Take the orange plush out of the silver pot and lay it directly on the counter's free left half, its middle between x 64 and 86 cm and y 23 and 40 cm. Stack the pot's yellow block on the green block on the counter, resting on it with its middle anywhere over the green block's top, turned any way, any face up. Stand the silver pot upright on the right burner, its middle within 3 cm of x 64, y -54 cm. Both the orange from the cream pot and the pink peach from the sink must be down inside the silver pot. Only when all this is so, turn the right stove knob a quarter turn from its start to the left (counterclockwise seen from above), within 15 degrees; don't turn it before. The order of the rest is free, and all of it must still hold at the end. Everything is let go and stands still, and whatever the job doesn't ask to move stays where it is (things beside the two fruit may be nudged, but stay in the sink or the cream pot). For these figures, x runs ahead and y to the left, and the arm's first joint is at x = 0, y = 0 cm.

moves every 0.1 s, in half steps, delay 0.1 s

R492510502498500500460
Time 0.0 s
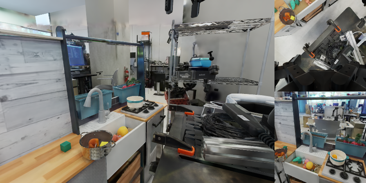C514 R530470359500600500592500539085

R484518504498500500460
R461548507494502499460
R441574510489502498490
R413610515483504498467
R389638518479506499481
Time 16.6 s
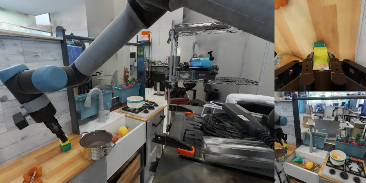C514 R421580374525593526428500569028

hold
hold
hold
hold
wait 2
R502500500500500498514
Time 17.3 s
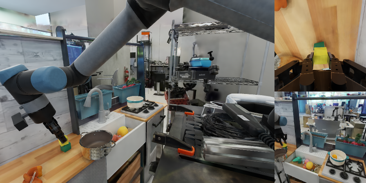C514 R421580374525593527428500569028

R500500500500500498514
R498486499500500500514
R495474497500500500514
R511456487499510506508
R525438475499518513500
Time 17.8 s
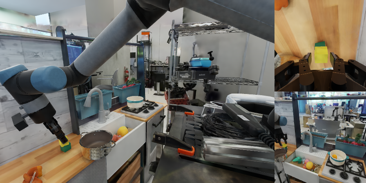C514 R422579373526593526428500569042

R568438459496540528500
R608442443495558538500
R648450432491576547500
R675456423488590554500
R674462427485588551500
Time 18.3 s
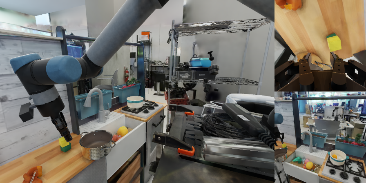C514 R436572365516597518449492586042

R663466432485584547500
R629472446486566536500
R597478460488550528500
R562482475492532518500
R534486488495520512500
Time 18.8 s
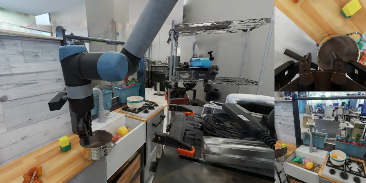C514 R457569356502600508484492598042

R516488496498512507500
R506490501499506504500
R500492502
R499492502
R497492503
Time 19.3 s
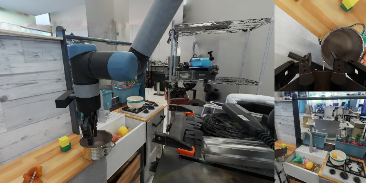C514 R459568355500600507489493599042

R497494503
R499496502
hold
hold
hold
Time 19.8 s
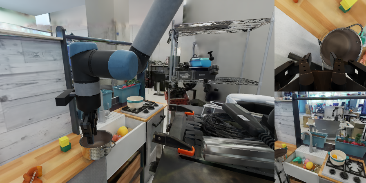C514 R459567356499600507490493599042

hold
R500514500500500498488
R499526502500502498488
R497554505500502498488
R496580507
R496586507
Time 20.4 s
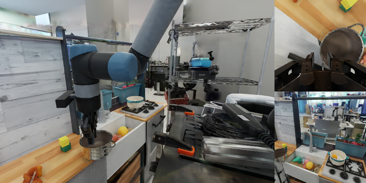C514 R458570356499600507490493599030

R498584507
R499570506
R501558504
R501542504
R500528502
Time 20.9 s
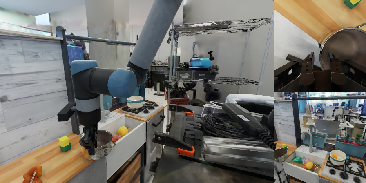C514 R458581357499600507490493599030

R500518502
R500512502
R500508502
R500506500
R500504500
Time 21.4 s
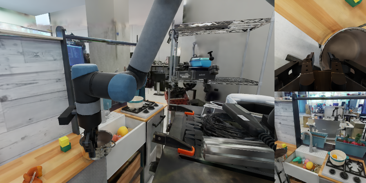C514 R458582357500600507490493599030

hold
hold
hold
hold
R500498500500502500470
R500498500500502500470
